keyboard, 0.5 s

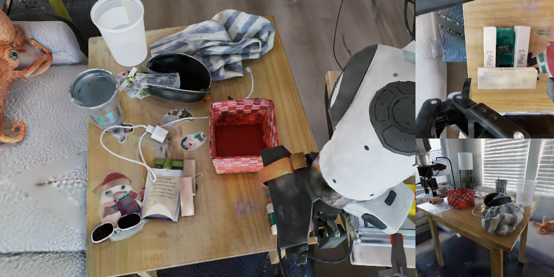R 176 604 154, -2 100 0, -12 0 99, 88. Camera 660, -1 89 45, 100 1 0

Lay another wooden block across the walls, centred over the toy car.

> a41 r8 w3 e32 x1
